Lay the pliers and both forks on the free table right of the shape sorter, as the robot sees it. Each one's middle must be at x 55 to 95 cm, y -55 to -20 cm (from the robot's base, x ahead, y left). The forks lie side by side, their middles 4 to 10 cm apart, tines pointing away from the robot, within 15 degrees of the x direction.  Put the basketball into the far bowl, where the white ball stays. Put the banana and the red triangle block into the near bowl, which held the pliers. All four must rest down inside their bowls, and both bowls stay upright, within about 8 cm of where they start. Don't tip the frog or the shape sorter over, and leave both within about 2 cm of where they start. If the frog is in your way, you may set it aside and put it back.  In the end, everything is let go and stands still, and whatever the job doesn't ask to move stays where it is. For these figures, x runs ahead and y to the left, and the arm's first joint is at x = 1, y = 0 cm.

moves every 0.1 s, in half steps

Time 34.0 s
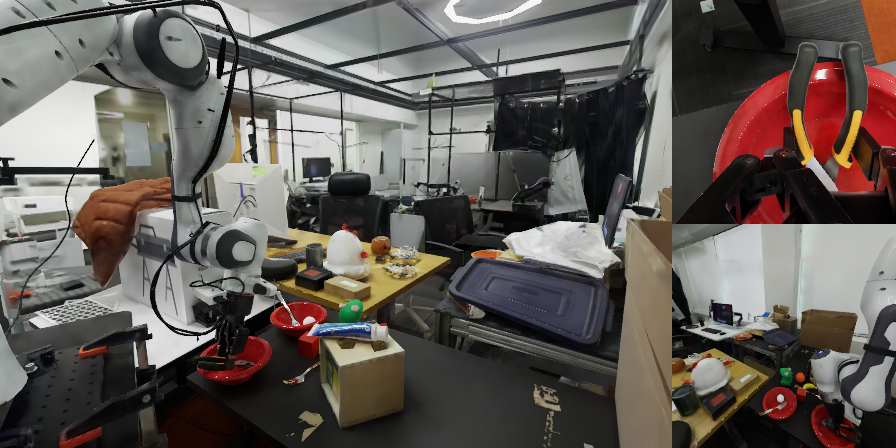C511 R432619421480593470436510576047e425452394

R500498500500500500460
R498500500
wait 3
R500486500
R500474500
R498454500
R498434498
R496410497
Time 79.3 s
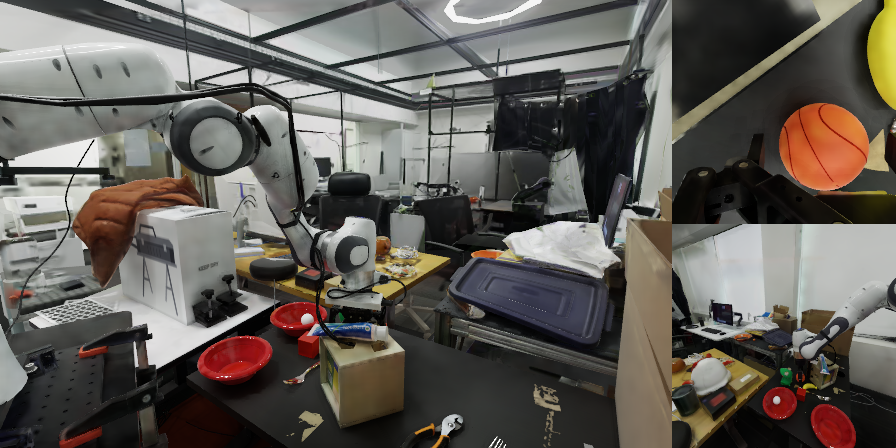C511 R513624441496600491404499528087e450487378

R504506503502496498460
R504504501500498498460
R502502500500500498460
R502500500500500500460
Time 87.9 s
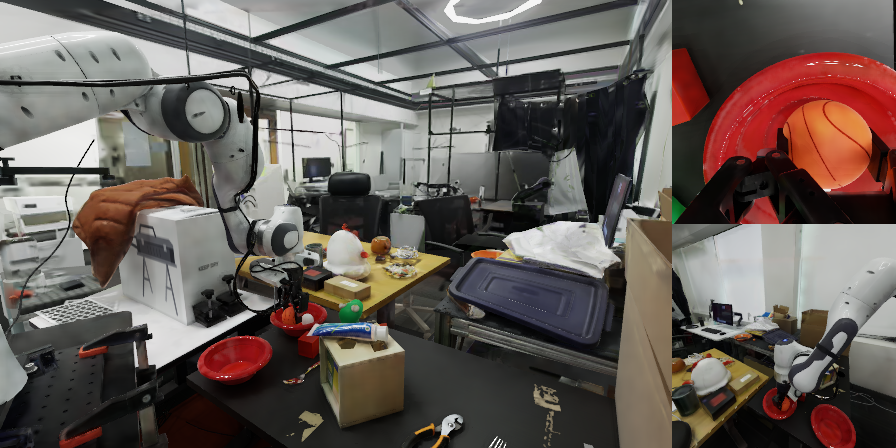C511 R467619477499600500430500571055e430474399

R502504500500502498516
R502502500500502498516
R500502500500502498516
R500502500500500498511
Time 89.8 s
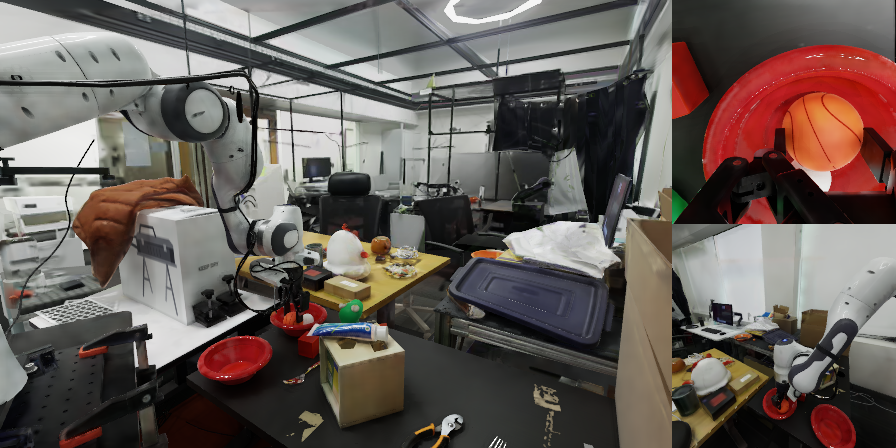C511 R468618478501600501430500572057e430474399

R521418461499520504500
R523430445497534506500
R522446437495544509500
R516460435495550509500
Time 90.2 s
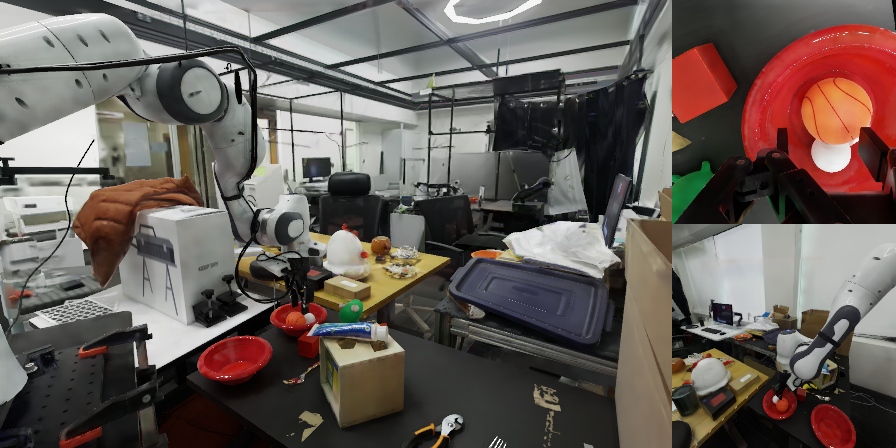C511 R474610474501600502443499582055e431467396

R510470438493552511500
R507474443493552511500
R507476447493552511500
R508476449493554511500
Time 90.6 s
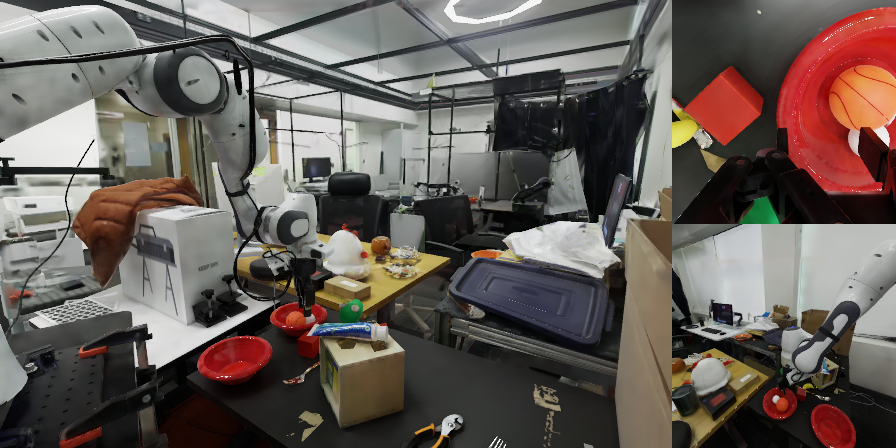C511 R478609469498600501467498594055e432465395

R508476449493554511500
R508476449493554511500
R506476449491554511500
R506476449491554511500
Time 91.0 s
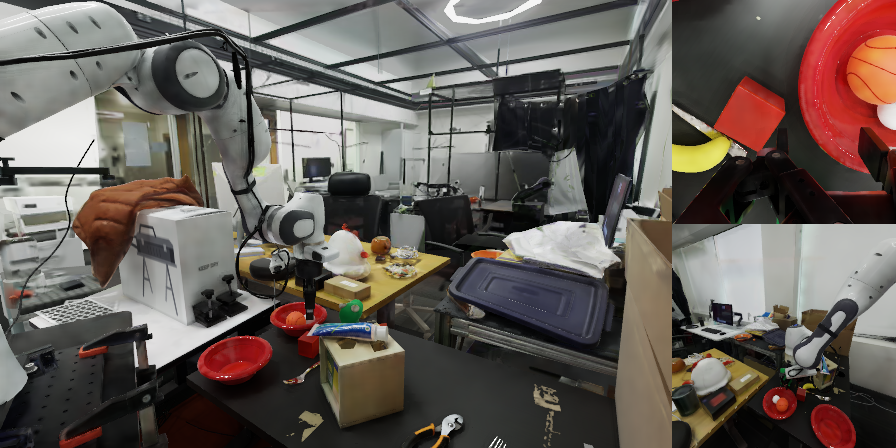C511 R482608463496600501494499600055e432463394

R504478451491554511500
R504478451491552511500
R504480451491552511500
R504480453492554513500
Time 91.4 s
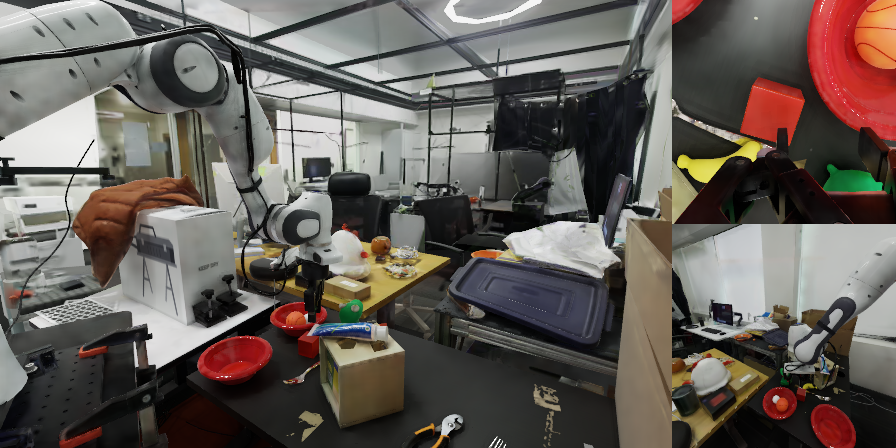C511 R486608458494600500521502598055e433463393

R502480453492554513500
R502480455492554513500
R503480457491554511500
R503482457491554511500
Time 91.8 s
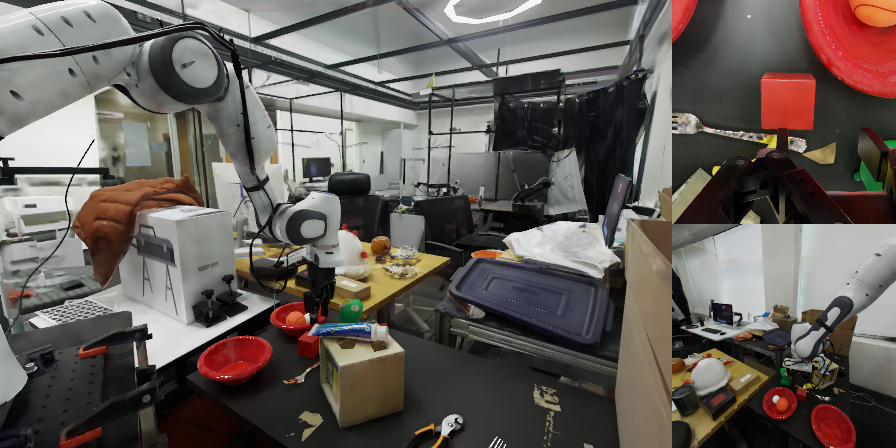C511 R489608453492600499546505588055e433462392

R503482459492554513500
R503482459490554513500
R505482461490552513500
R507482463491552511500
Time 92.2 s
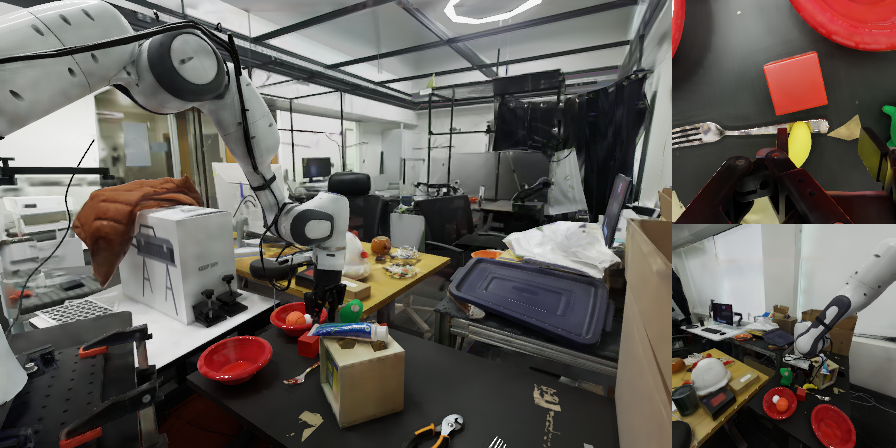C511 R492608447489599498568509573055e434462392

R508484465491554511500
R506486465491554511500
R506488465490554513500
R508490465490552513500
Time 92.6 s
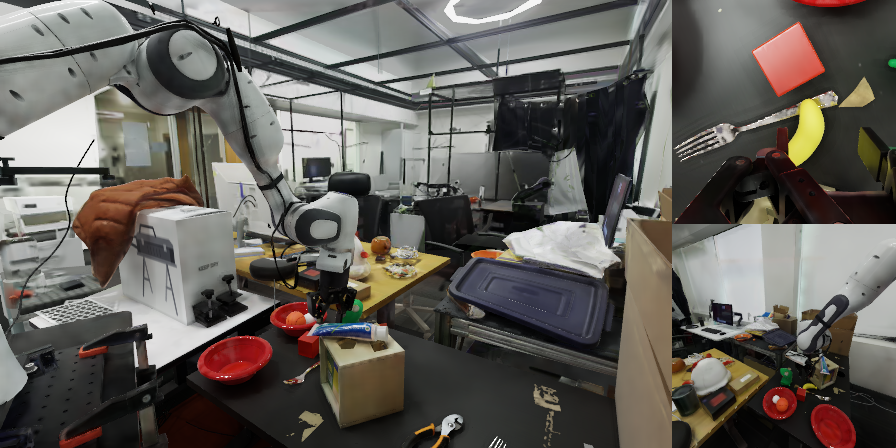C511 R496607442486599497585513551055e435462391

R510494466489552511500
R512498466489554511500
R510504468491550511500
R505506477493538511500
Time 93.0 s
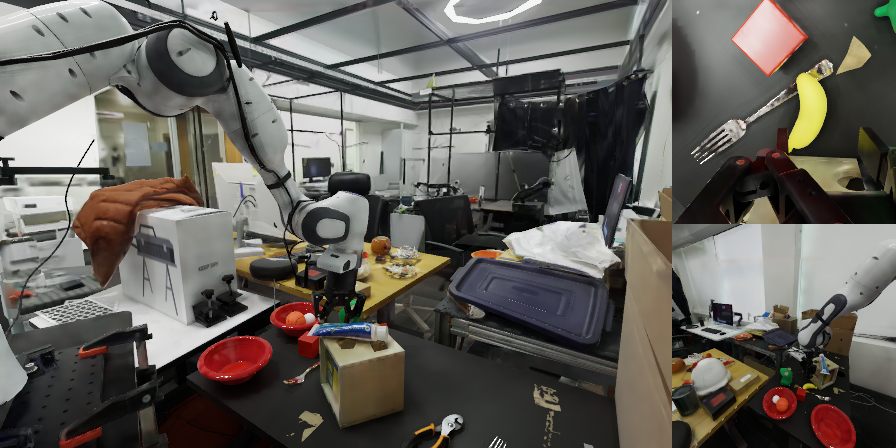C511 R500607436484599497595517527055e436463390

R498514486495526509500
R493520493497516508500
R491522495499512508500
R491522495499510508500
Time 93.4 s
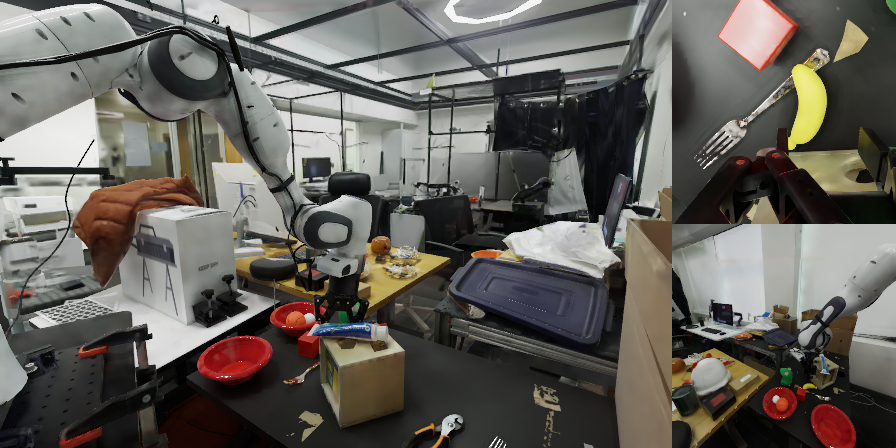C511 R500609434483598496597518519055e436464391

R493520495499508508500
R495520495501508508500
R496520497501508508500
R496514499501506508500
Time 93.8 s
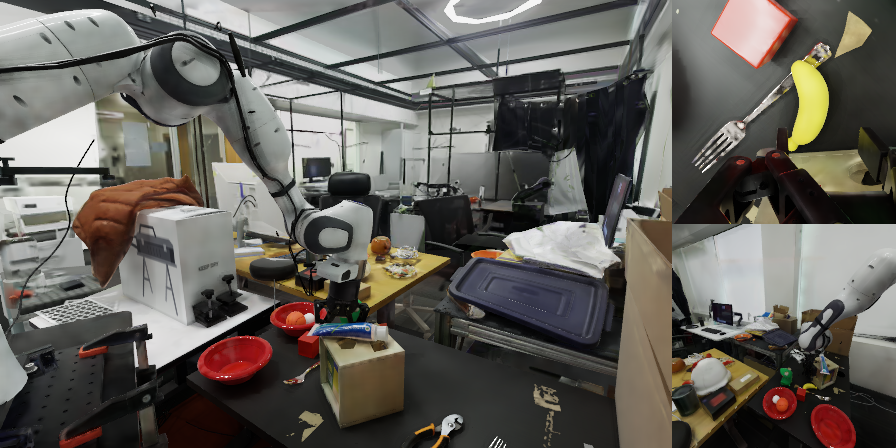C511 R500612432482598496597518516055e437466391

R496508501501506508500
R496504502503504508500
R494502503503504508500
R492500503503504508500
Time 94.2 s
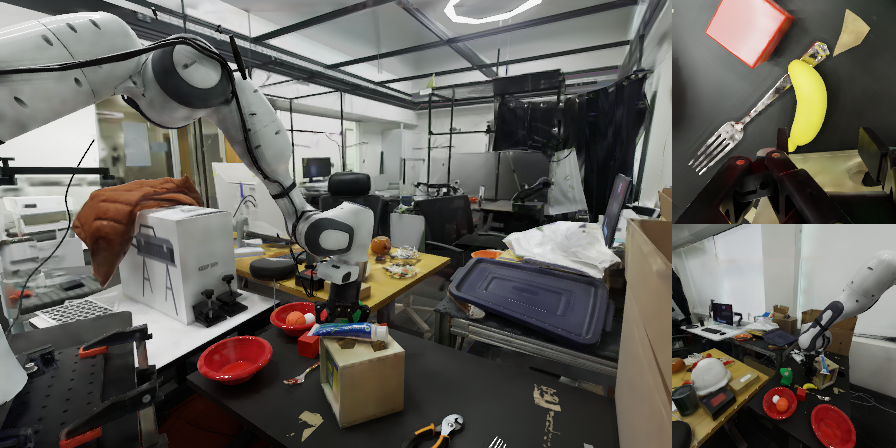C511 R501613432482598496597518515055e437467391

R492500503503502508500
R492500503501502508500
R494500503
R496502502
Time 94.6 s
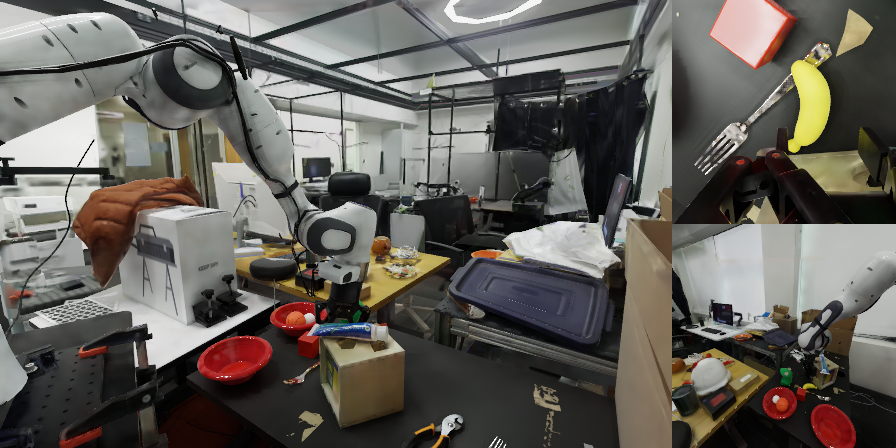C511 R500613432480598496597521514055e437468391

R496502502
R496502502
R496500502
hold
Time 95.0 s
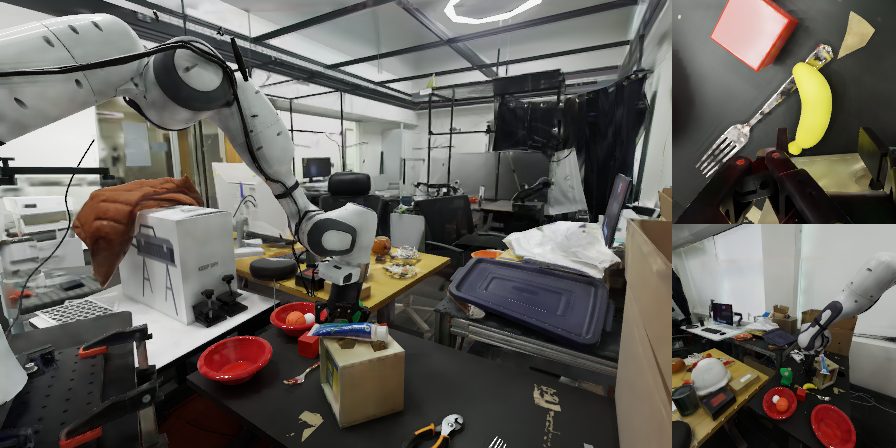C511 R500613433479598496597522514055e438468390

hold
hold
hold
R498520502
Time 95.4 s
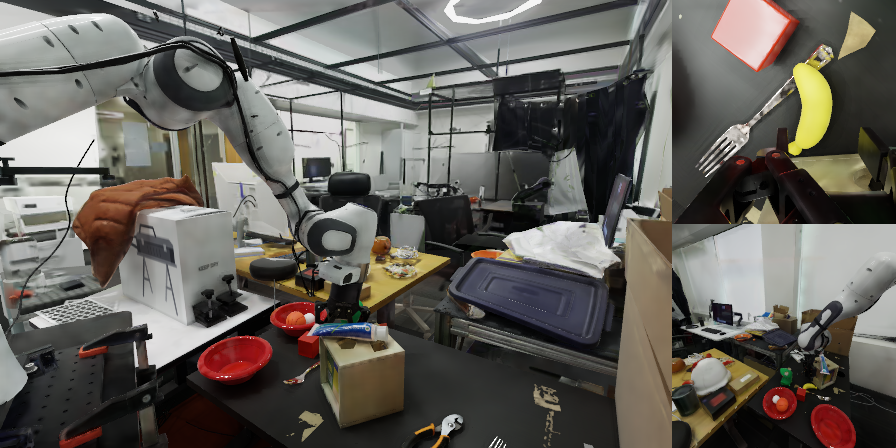C511 R500613433479598496597522514055e438469390

R495542505500498500500
R493556505
R495564505
R499560504
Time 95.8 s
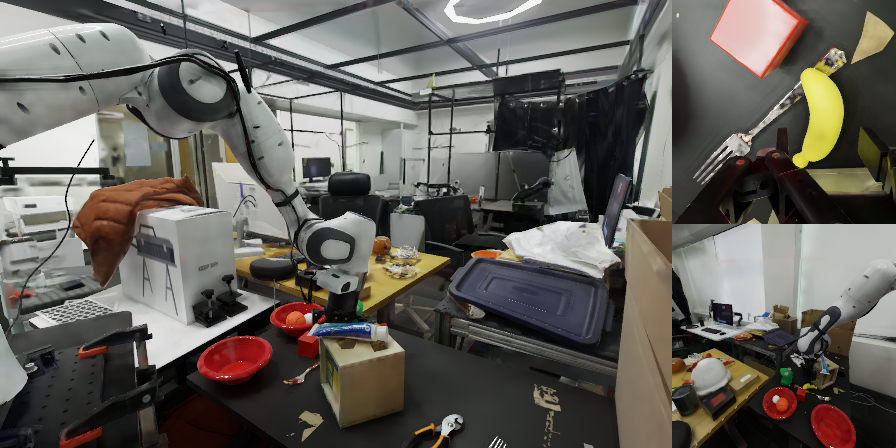C511 R497619432477597496596524515055e438473391

R503552506
R507540507503500494500
R509532507503500494500
R511522507503500494500
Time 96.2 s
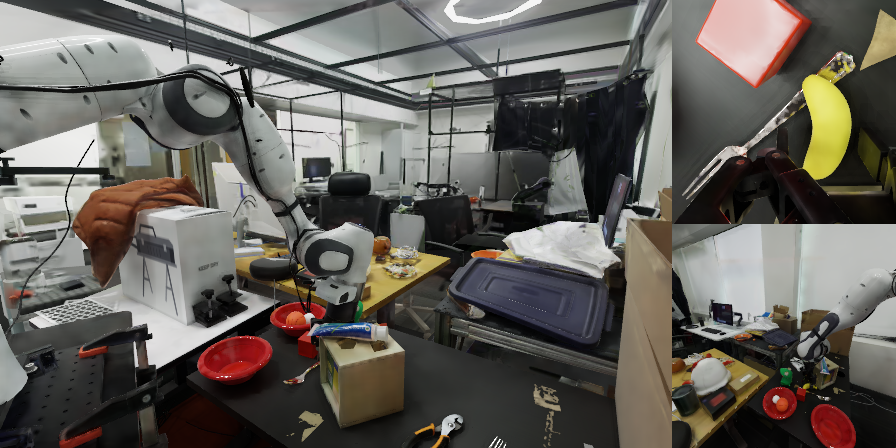C511 R496625433477597496596524515055e439477392

R511514505501500494500
R511508505501500494500
R511506505
R511506505501500494460
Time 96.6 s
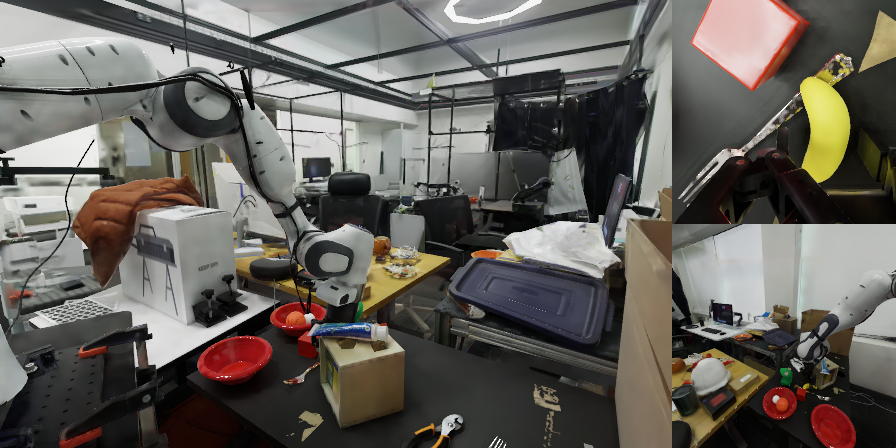C511 R497626433477597496596523515054e439478392

R508506503501500494460
R506506503501500496460
R502504502502500498460
R500502500500500498467
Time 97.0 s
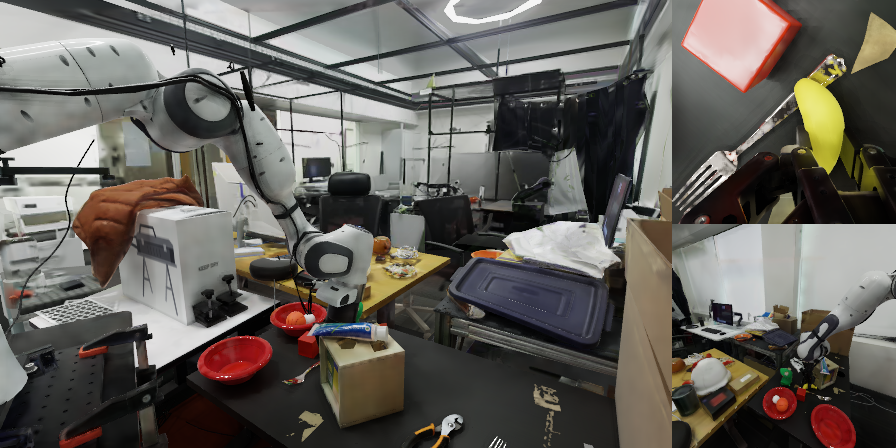C511 R498626433479598496596522515027e439478392

R500502500500500498473
R500502500500500500473
R498502498500500500473
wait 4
R498490498
R498478498
R498456498
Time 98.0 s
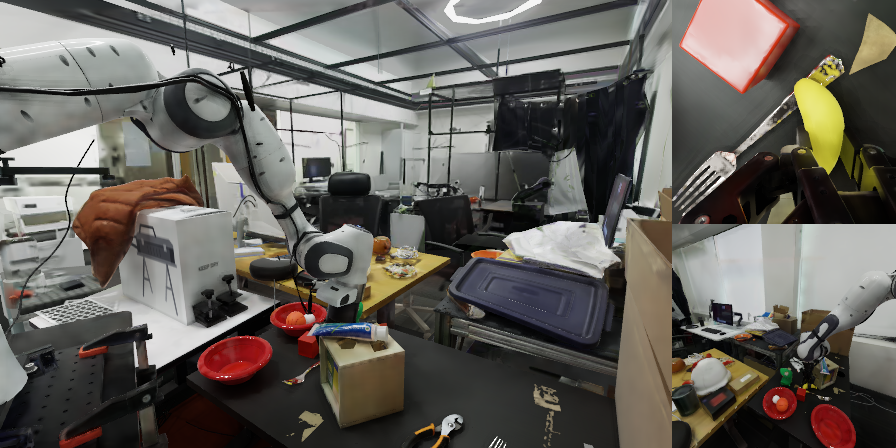C511 R498626433479598497597521515027e439478392

R498436498
R496410497
R493390495
R491406491
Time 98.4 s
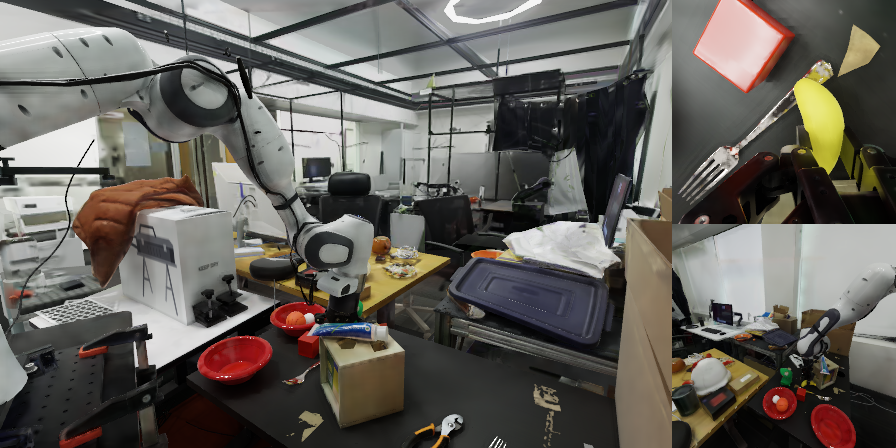C511 R499620435480598498597520515027e438474391

R486428486
R483452480495498505490
R483468478493498505490
R485474478493498505490
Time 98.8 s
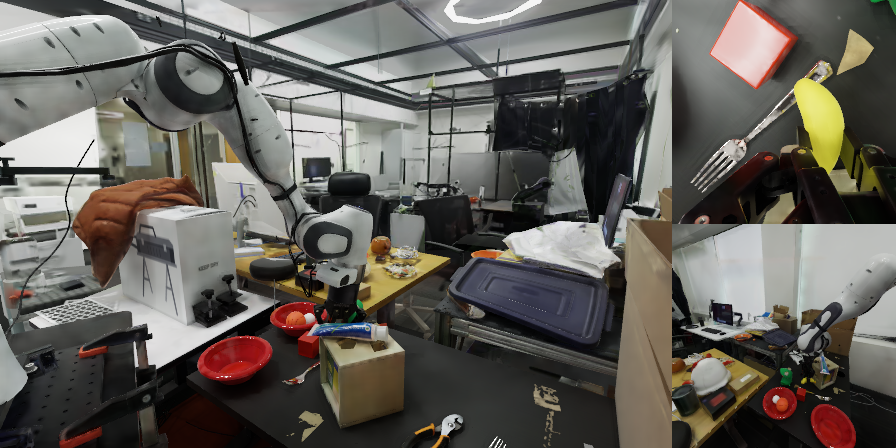C511 R499615435481598499597519515027e437468391

R488474481495498505490
R492474485
R495478491
R497486494
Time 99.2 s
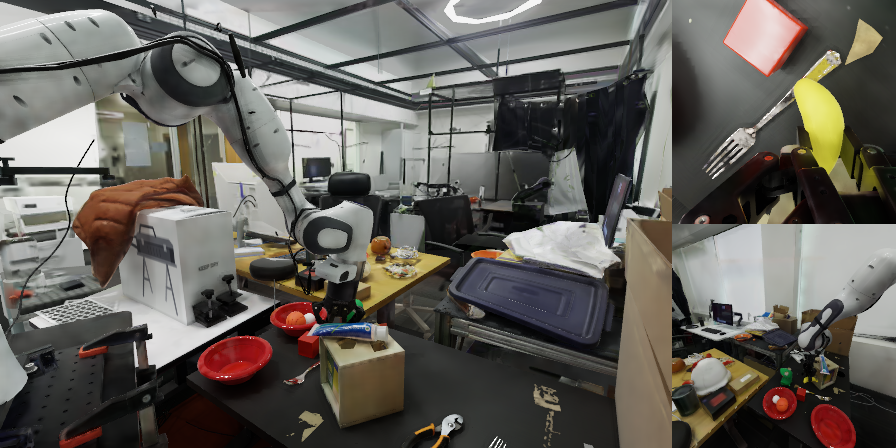C511 R498611433479598497597521515027e437466391

R498494498
hold
R500506500
R502506500
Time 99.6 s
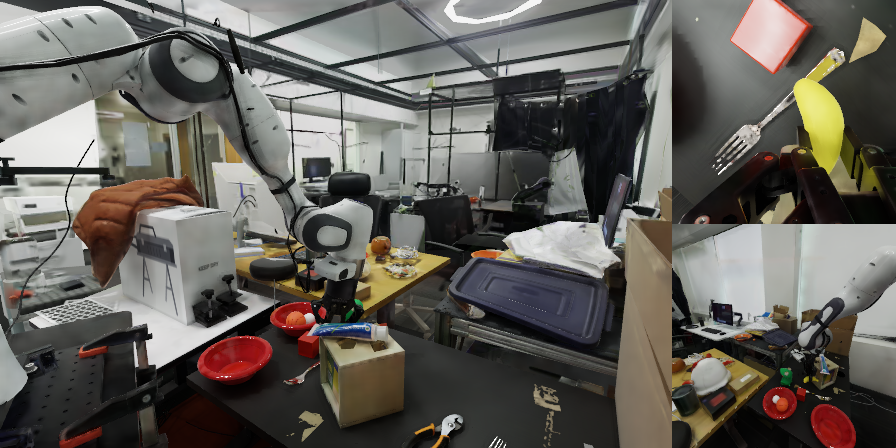C511 R497611433478598497596522515027e436465391

R504506501
R506504501
R506504501
R506504501
R506504501
R504504501
R504504501
R504504501
R504504503
R504504503
R504504503
R504504501
R502504502
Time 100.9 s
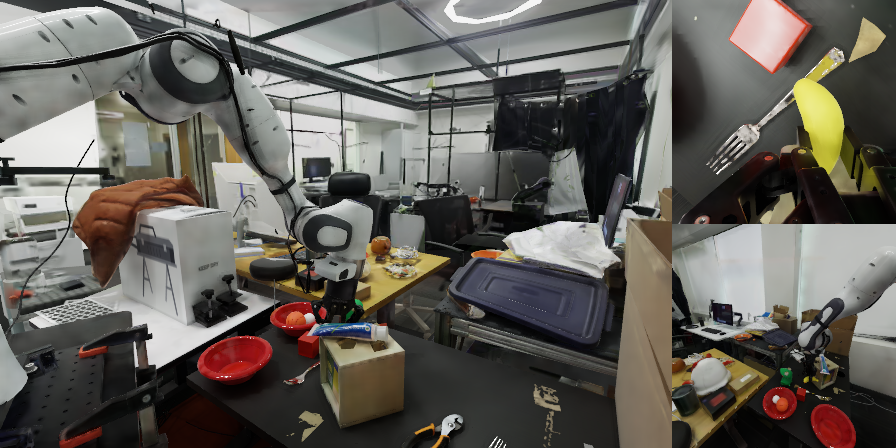C511 R497611433479598496596522516027e436465391

R502504502
hold
hold
hold
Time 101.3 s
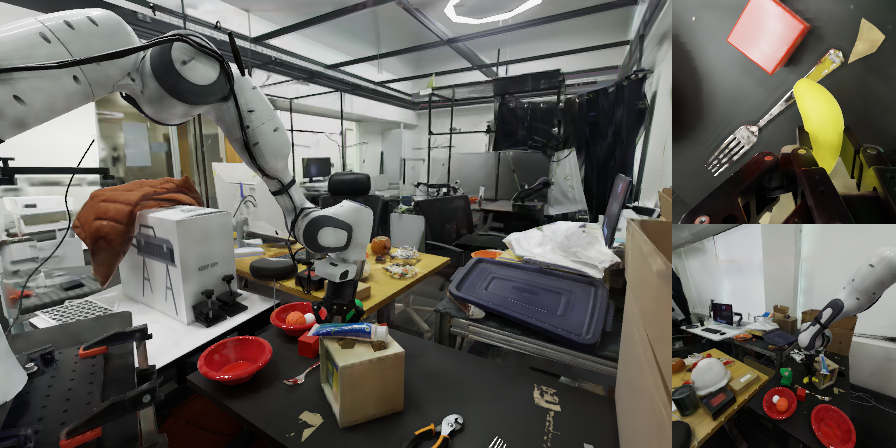C511 R497611433479598496596522516027e436466391

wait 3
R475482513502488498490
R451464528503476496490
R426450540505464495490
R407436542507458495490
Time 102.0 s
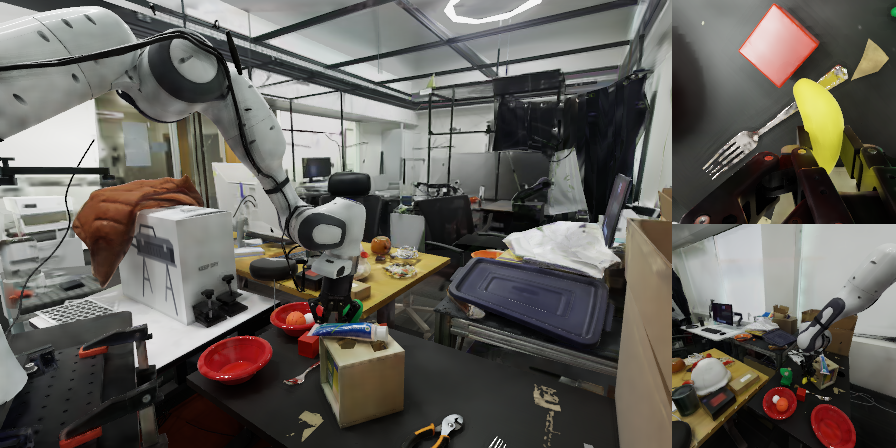C511 R494610438482598496595518527026e434463392

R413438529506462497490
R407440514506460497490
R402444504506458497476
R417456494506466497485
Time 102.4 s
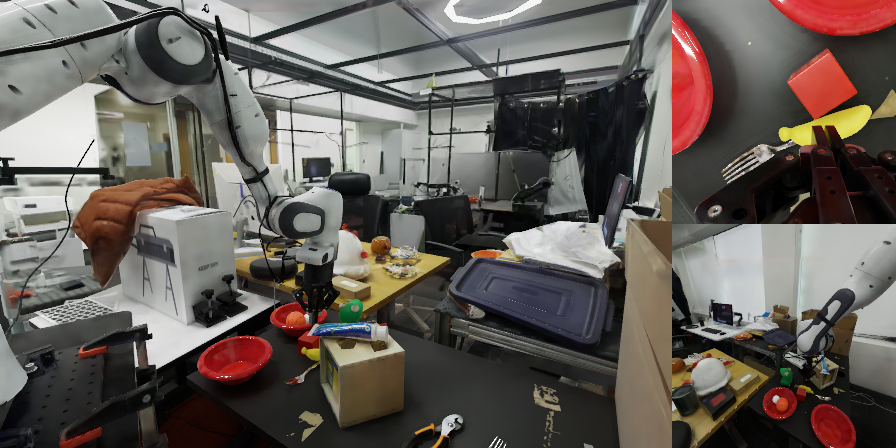C511 R485604443486599495589515543005e428456394

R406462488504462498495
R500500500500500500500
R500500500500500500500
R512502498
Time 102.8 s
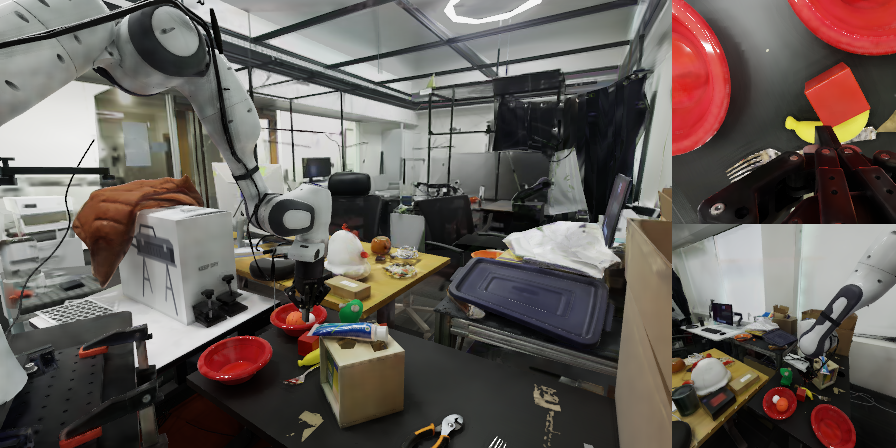C511 R481603445488599496585513551000e426453394

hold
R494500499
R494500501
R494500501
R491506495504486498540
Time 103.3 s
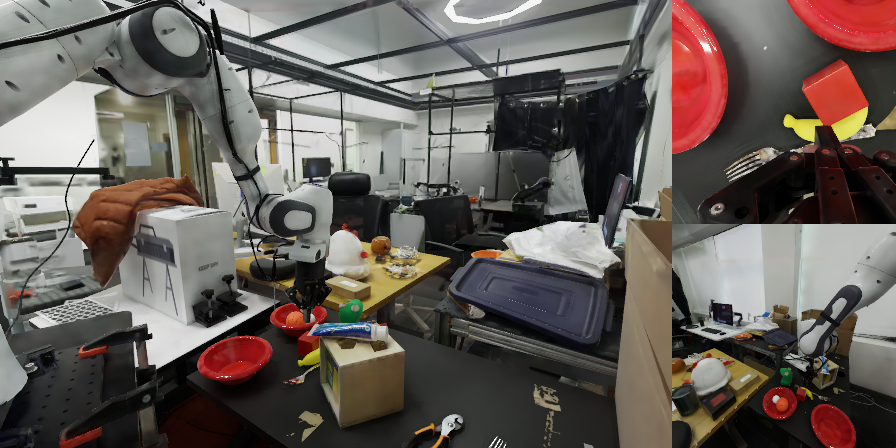C511 R481603444488599496585513551001e426453394

R487510490505470495540
R484514486509460491540
R482516482511454489540
R481514478510450487540
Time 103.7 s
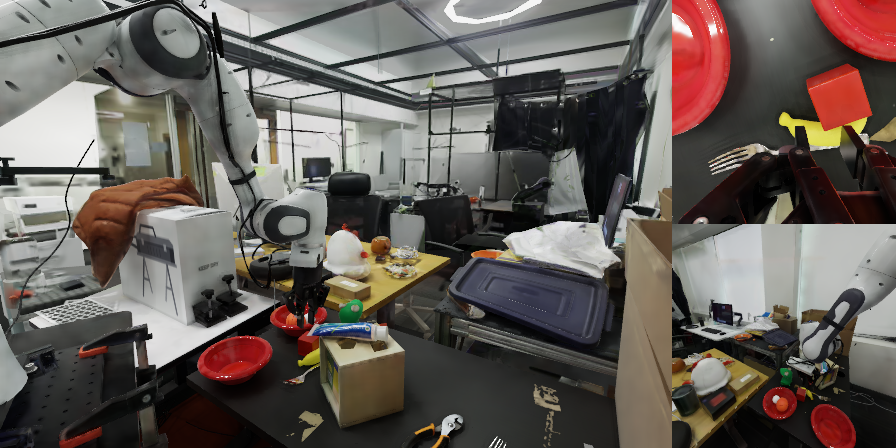C511 R480606443493600497574507566034e426453394

R481510478510450487540
R483506476508450487540
R481502478508450487539
R481498478508448487530
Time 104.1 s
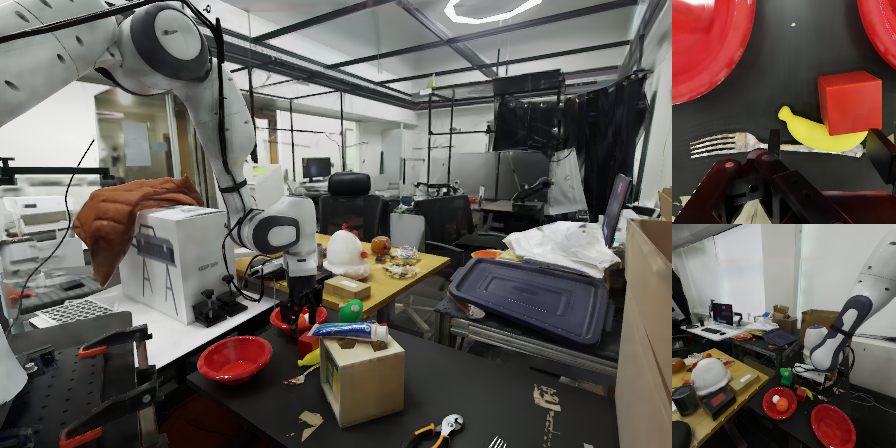C511 R479609441501600500556500583070e426453394

R481498478508448485522
R481496478506448485513
R479496478506448485500
R479496480504450485500
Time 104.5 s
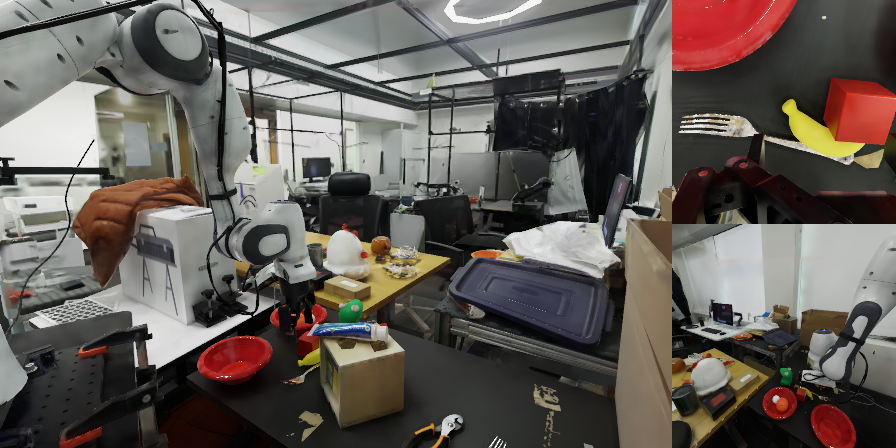C511 R478611439508600503532494594087e427453393

R479496480504450485500
R479498480502450484500
R481500478502448484500
R485502476500450482500
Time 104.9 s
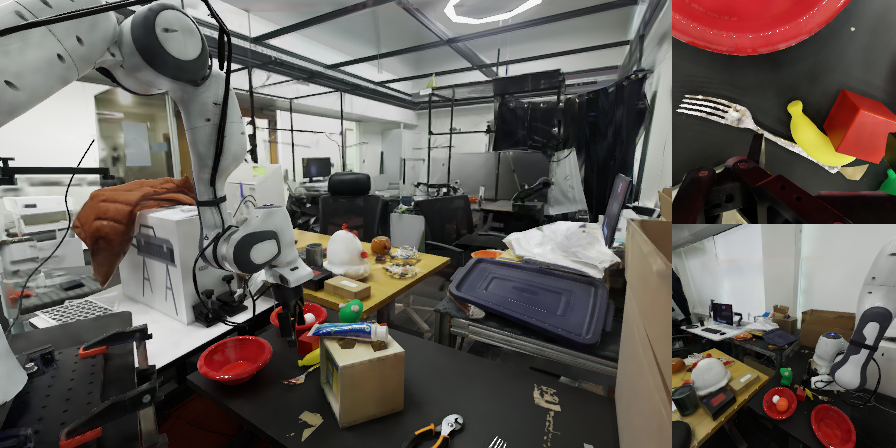C511 R476612438513599507511492599087e427453393

R487504475500454482500
R487504479498464484500
R486504484498466486500
R488504485498464484500
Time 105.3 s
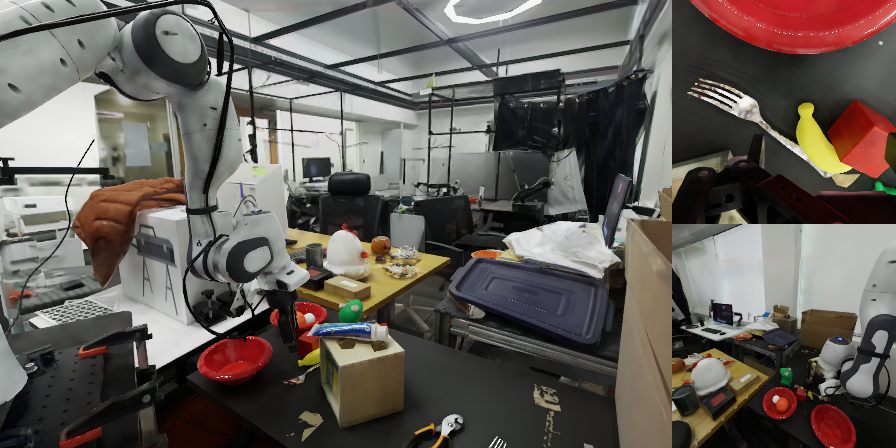C511 R475614435519598509491492599087e425455395

R488502485498466484500
R490500485498476488500
R493498489499484492500
R495494493499490496500
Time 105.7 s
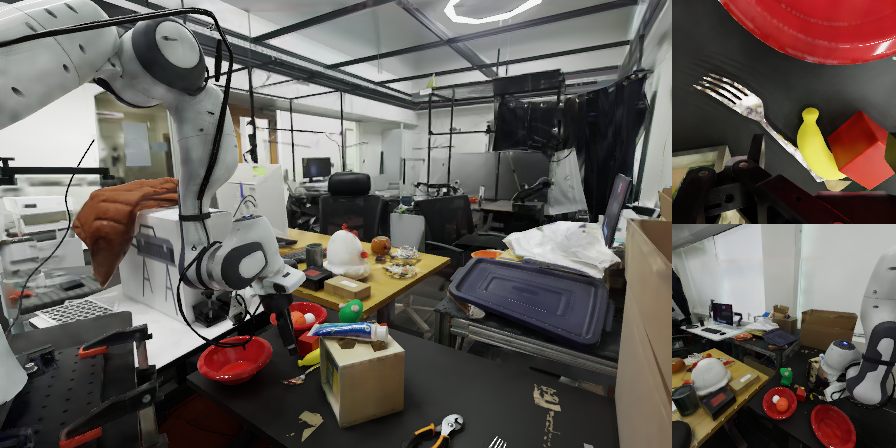C511 R474615434523597511478495597087e423457398

R497492494502494498500
R499490494502494498500
R499490494
R497492492
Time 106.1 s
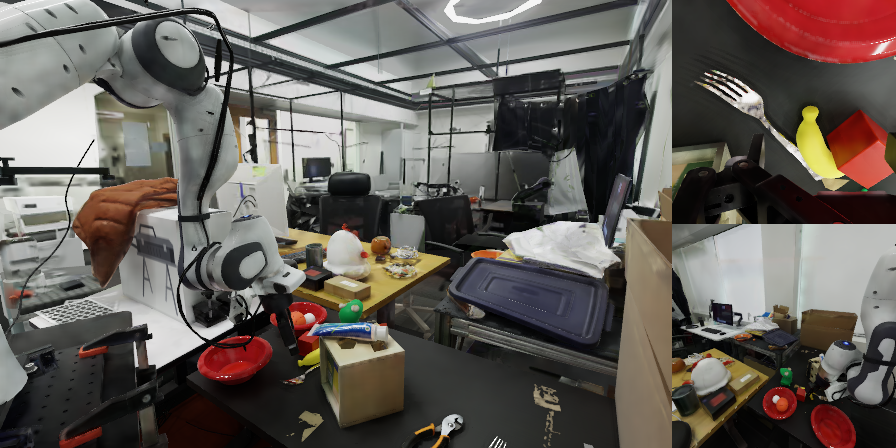C511 R474615434523597511476494597087e423457398

R495494495
R496494497
R498494500
R498494500
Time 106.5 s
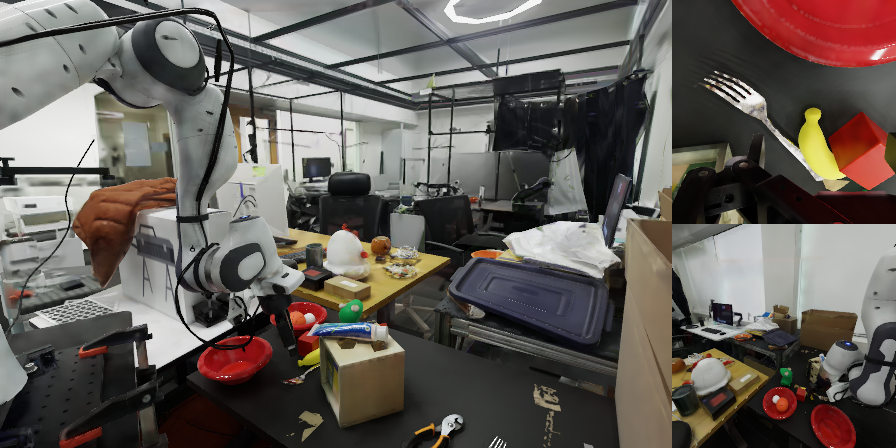C511 R473615433524596512475494597087e423457398

R500494500
R500494500
R500496500
hold
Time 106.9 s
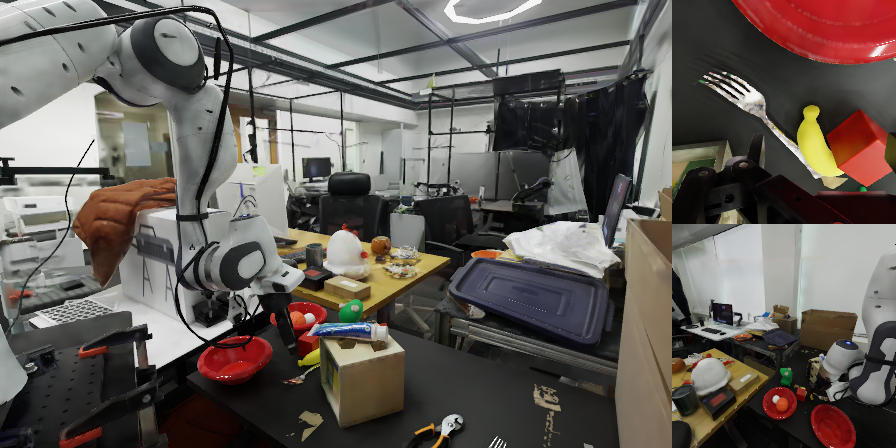C511 R474614433524596512475494597087e423456398

hold
hold
hold
R500502500500502500460
R500502500500502500460
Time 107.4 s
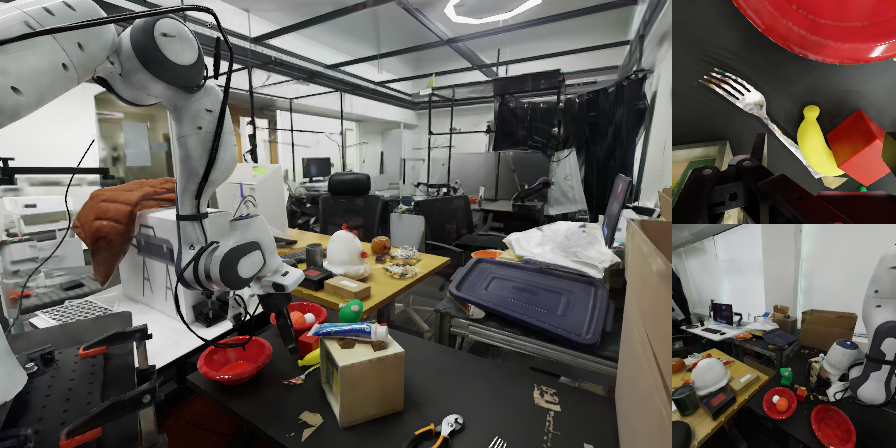C511 R474614433524596512475494597079e423456398

R500502500500502500460
R500502500500502500460
R500502500500502500467
R500502500500500500477
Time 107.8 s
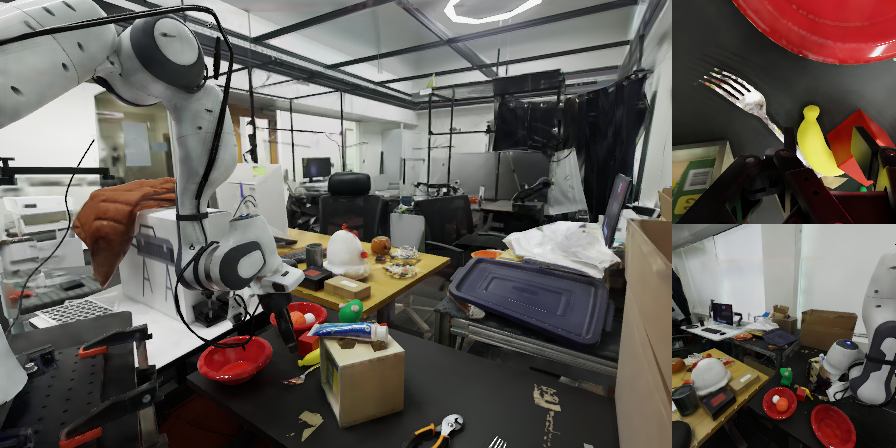C511 R474614433524596512475494597046e423456398

R500502500500500500486
hold
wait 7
R504522501
R508544503
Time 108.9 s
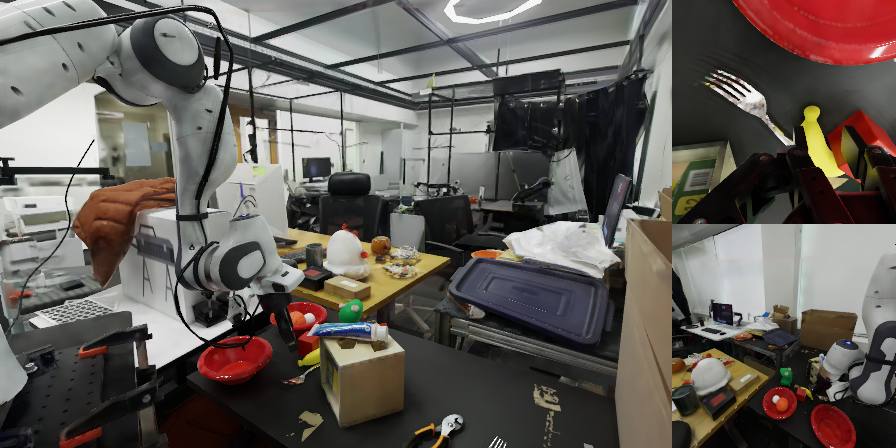C511 R473614433524596512475494597032e423457398

R513558504
R519568510
R520564516
R521558520
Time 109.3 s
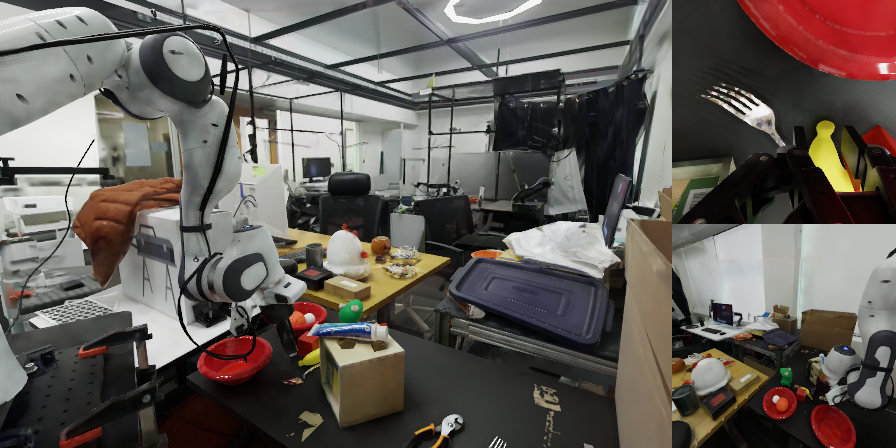C511 R475621431523597510475496597032e425462399

R517548522
R515540522
R511528521
R508520519
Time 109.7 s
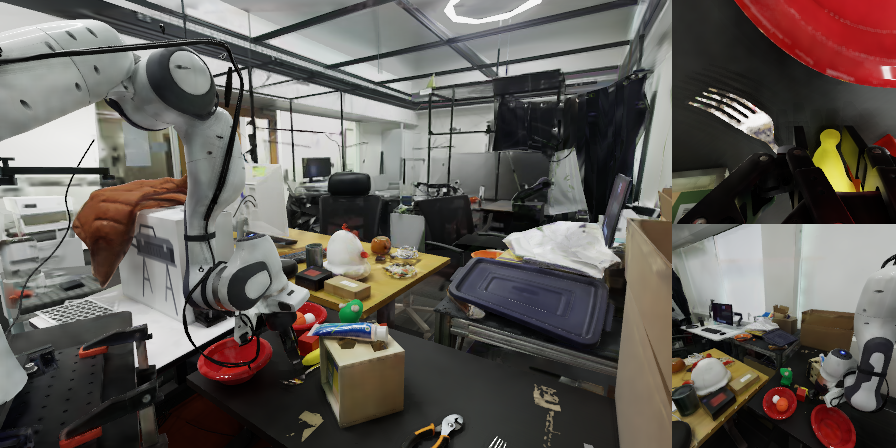C511 R476626432523597510475496597032e426467400

R506514517
R504510516
R504510516
R504510514
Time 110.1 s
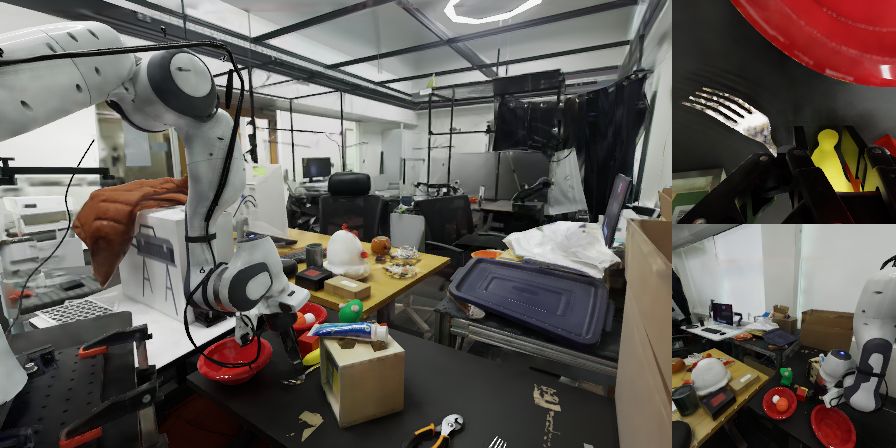C511 R476626433523597511475496597032e426468400

R503508512504502499468
R503506508502502500468
R502504504502500500471
R500502502500500500481
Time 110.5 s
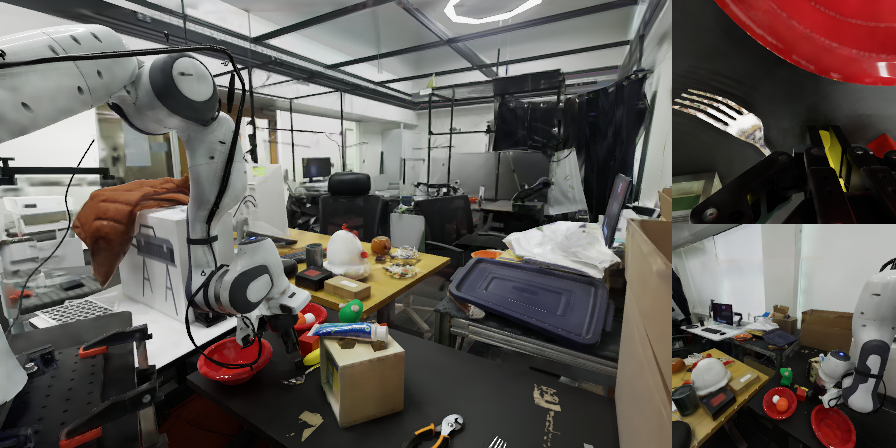C511 R477627434524596512476494597011e427469400

R500500500500500500488
R500500498500500500489
R500500498500498500489
R500500498500498500489
hold
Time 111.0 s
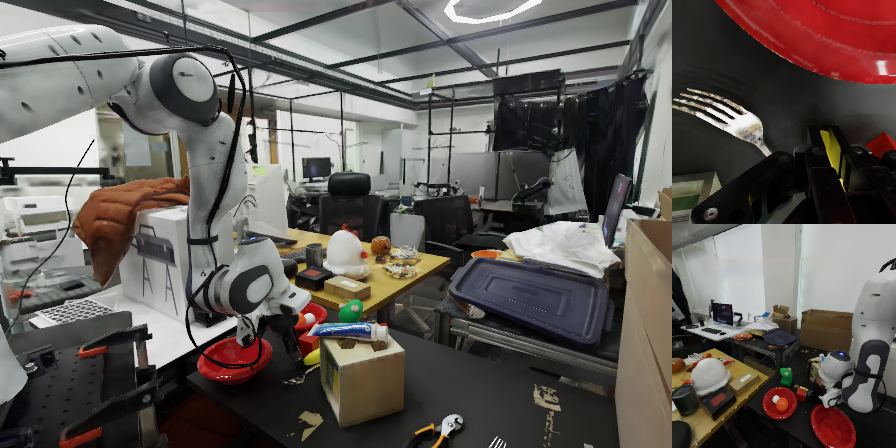C511 R477627434524596512476494597011e427469400

hold
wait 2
R497486494
R495474491
R492450485
